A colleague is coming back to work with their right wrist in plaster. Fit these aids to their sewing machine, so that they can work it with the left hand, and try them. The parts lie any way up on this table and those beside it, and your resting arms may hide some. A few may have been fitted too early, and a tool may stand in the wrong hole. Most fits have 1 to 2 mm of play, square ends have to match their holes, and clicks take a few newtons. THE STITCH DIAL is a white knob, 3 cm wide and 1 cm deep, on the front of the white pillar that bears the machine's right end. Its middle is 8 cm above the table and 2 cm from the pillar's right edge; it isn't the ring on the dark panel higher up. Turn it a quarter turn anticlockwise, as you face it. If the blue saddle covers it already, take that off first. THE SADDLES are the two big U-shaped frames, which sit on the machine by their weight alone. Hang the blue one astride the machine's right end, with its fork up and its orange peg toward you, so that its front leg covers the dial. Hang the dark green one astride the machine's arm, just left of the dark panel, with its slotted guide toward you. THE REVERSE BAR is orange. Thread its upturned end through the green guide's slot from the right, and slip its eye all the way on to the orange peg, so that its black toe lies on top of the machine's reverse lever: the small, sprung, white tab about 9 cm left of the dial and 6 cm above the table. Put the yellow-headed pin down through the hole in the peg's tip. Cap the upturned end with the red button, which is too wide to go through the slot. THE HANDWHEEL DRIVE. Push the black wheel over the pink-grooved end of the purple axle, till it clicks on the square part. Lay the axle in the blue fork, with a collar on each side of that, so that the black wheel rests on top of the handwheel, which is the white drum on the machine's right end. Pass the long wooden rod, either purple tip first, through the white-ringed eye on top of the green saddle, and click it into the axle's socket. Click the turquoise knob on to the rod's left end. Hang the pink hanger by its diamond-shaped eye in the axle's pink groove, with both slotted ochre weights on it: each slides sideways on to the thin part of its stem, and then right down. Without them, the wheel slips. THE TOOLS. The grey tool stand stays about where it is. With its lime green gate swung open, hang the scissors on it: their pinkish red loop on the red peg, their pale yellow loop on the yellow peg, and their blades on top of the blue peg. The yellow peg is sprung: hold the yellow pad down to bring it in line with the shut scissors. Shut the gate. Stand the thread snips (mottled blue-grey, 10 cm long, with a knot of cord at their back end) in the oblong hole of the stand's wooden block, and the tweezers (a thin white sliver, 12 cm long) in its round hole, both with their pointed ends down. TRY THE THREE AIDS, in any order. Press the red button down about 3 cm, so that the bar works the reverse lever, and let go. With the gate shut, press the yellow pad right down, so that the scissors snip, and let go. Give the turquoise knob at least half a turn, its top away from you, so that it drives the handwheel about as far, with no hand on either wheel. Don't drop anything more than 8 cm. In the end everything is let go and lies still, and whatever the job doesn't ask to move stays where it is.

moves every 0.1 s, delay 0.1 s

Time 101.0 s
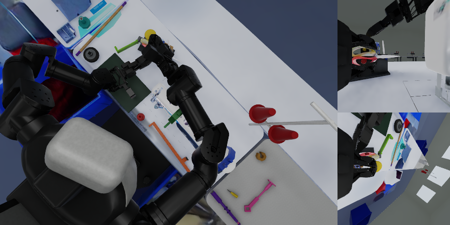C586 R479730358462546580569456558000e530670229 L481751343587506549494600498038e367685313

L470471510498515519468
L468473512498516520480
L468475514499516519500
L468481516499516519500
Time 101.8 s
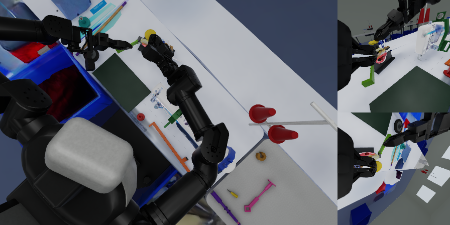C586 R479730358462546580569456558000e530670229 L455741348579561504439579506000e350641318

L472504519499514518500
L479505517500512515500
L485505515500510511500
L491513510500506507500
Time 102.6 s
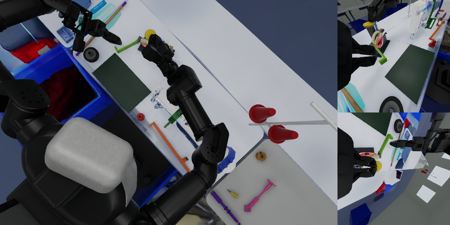C586 R479730358462546580569456558000e530670229 L441750355556581485421558522000e356650322

L509506478
L514502473
L516502472
L521501475
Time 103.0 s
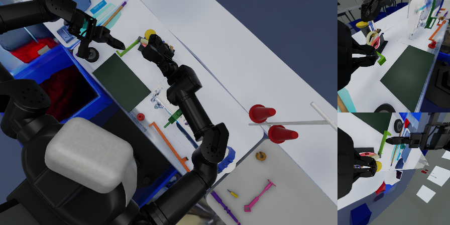C586 R479730358462546580569456558000e530670229 L446752348556582486421558521000e355650322

L524501478
L529501483
L532500487
L534498496
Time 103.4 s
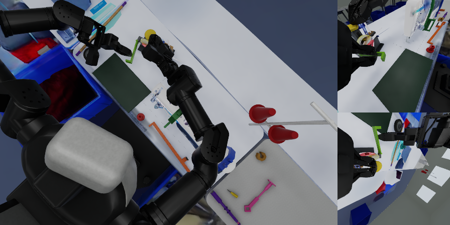C586 R479730358462546580569456558000e530670229 L455753341555582485420557521000e357653322

L535497500e515528503
L534497507e518530502
L532498510
L526498513
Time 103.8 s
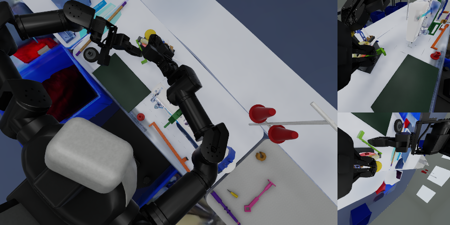C586 R479730358462546580569456558000e530670229 L467753341555582485421557521000e363663324

L522497514
L515497513
L511498511
L508499510
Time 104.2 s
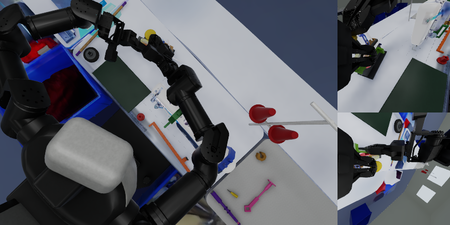C586 R479730358462546580569456558000e530670229 L474752345556582485421558521000e369669325

L508499510
L505499506
L503499503
L502499503
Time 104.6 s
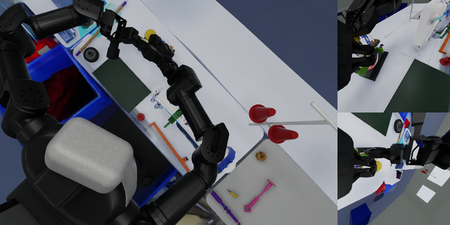C586 R479730358462546580569456558000e530670229 L476752348556582485421558521000e371670325

L502499503
L502499503
L502499503
L501499503
L501499503
L501499503
L501499503
L501499502
L501499502
L501499502
R500495500 L498494497
R500489500500499500500 L495489492
R501484501 L492486486
R502480503 L489488480
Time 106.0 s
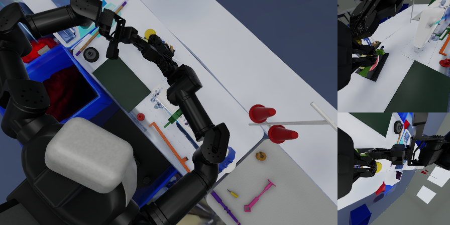C586 R479728357462547579568457559000e531669229 L476749347557581486421558521000e369667325

R502480503 L490490481
R501480504 L491493484
R501485504 L495497489
R501490503 L497500494
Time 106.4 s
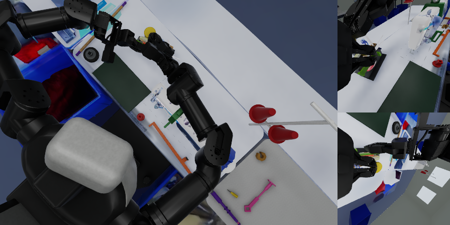C586 R479724357462548579568457559000e532666228 L473744342557581486421558521000e364663324

R502493503 L498502496
R502494503 L498502496
R502494503 L498502495
R502494503 L498502495
R501495503 L498501496
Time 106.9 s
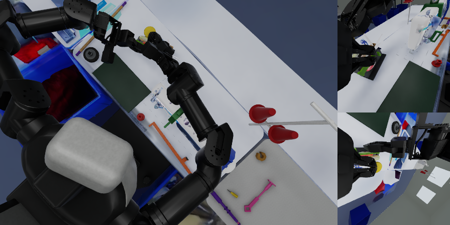C586 R479723357461547579568456559000e533666228 L473744341556581486421558521000e364662324

R501496502 L499501498
R500497501
hold
hold
